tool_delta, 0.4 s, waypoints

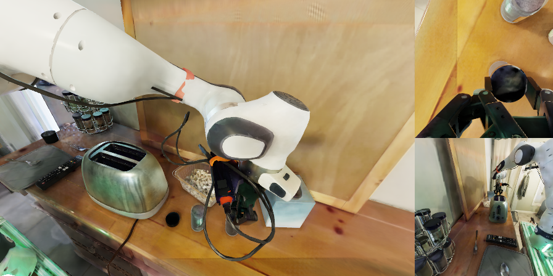R 102 453 284, -14 99 0, -6 -1 100, 44. Camera 546, 3 57 82, 100 -5 0

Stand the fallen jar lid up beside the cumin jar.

R500500502501500500515
